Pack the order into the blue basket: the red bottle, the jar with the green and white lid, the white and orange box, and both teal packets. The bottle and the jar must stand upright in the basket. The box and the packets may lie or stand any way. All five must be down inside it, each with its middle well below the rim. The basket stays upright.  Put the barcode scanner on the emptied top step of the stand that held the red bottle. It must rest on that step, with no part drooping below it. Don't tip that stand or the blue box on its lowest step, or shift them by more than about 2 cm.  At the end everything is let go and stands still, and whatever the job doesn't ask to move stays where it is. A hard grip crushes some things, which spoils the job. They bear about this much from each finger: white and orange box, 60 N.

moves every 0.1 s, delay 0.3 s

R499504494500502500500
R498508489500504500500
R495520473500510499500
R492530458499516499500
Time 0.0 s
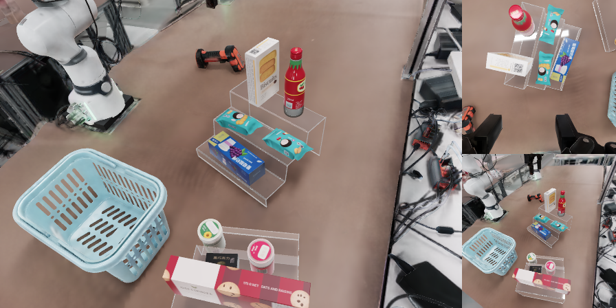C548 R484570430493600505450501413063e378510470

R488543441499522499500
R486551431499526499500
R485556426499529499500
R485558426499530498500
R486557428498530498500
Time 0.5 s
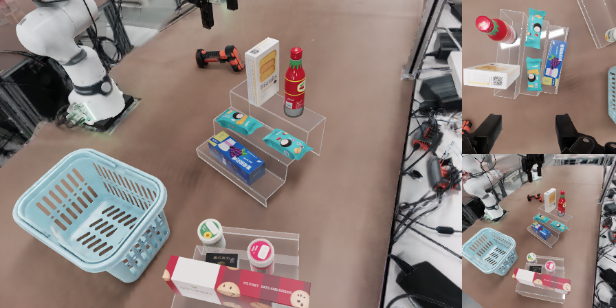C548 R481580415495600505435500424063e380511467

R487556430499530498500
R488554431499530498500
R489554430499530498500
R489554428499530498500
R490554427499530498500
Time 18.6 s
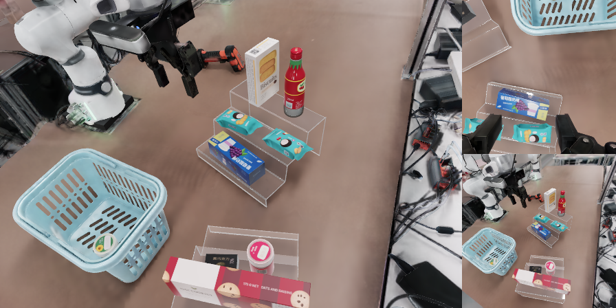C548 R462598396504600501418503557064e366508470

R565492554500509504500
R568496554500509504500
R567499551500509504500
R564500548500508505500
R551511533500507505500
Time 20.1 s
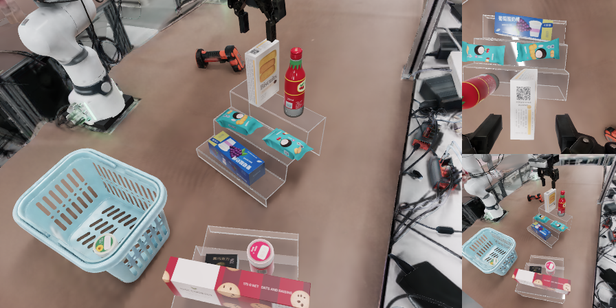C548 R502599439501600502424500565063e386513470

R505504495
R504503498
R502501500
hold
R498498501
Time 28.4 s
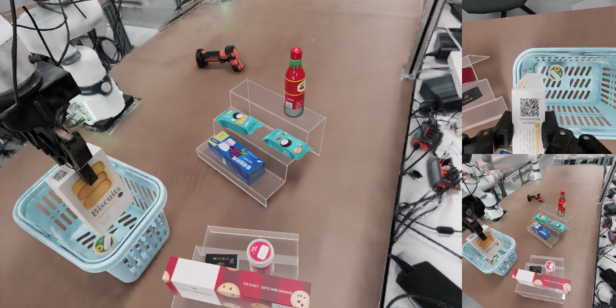C548 R420598337503600498413504550030e374514450

R500569495
R499572496
R499572497
R497567499
R496561501
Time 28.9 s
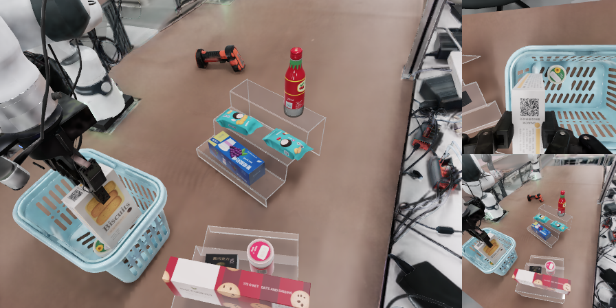C548 R420614336503600500413502550030e377516447

R496549502
R497539502
R498527501498500498490
R500520500498500498490
R500515499497500498490
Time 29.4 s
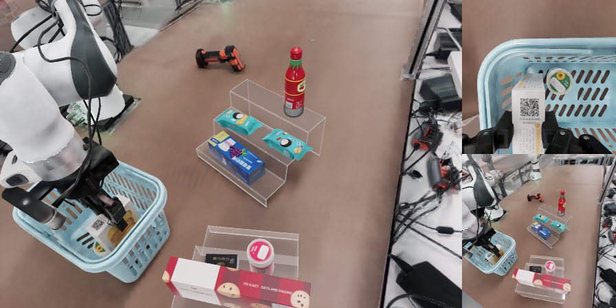C548 R418639337502600500413502550030e381520442

R500513499497500499490
R500509499
R500505499
R500503499498500499514
R500502499
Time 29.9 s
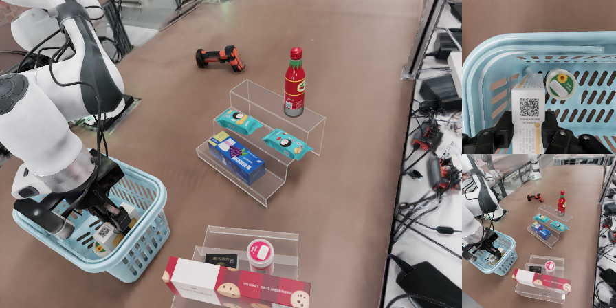C548 R418646337503600500414502550030e383522439

R500502500498500499514
R499502502498499499510
R499502503
R499502503
R499501503
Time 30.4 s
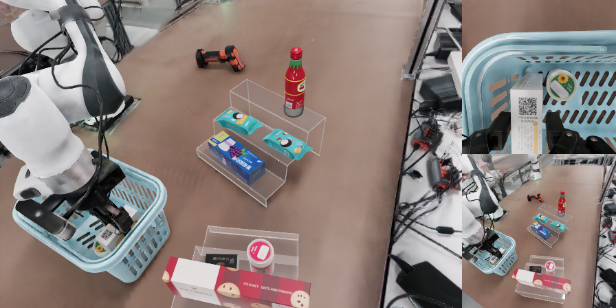C548 R418647337503600499414503550044e383522439

R499500503
R499500503
R499500503
R499500503
R500499503
R500498503
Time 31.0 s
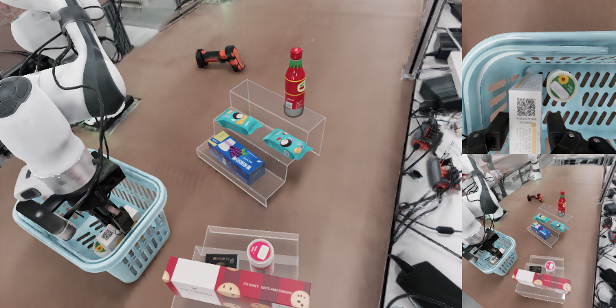C548 R418647337503600499413503550044e383522439

R500497502
R500497501
hold
hold
hold
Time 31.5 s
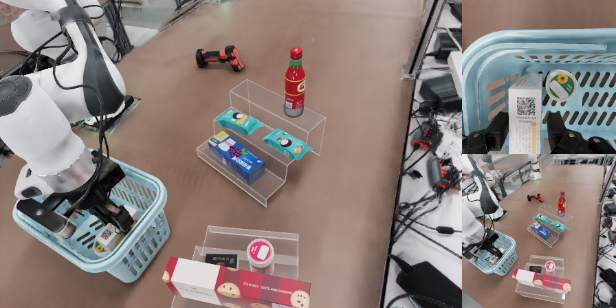C548 R418647337504600498413504550044e383522440

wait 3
R500494500
R500487500
R500466500
R500446500
R505426509500496501500
R509414518500493502500
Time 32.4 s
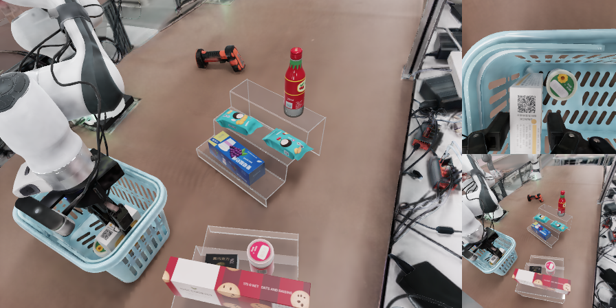C548 R418645337505600498413505549044e381520442

R524429540500483503519
R537449558500475504519
R548475571500468504518
R551493578500465505510
R549504580499463505500
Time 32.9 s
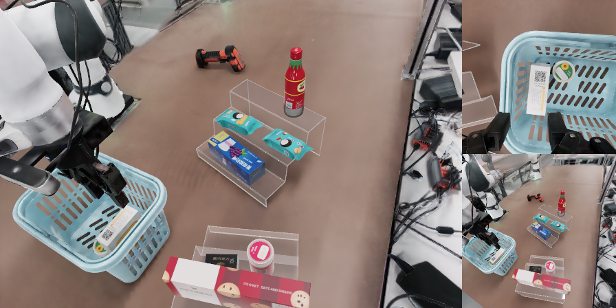C548 R424621343507600498408507539049e375515450

R546507578499463505500
R545510575498462504500
R546511571497462502500
R546515568496462502500
R547518567496463501500
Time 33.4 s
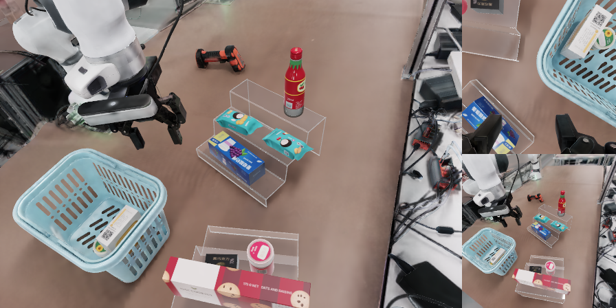C548 R447617373504600501400504494063e372511462

R547522565496463501500
R548525564496463501500
R546527559496464501500
R546529554496466501500
R536535537496474501500
